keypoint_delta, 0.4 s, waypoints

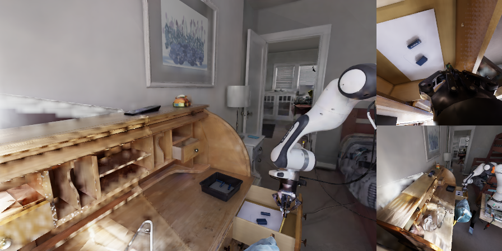R 454 610 767, -19 93 -31, 72 -8 -69, 7. Camera 543, 0 21 98, 100 1 0

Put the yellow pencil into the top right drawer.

R488502522494499510484503518
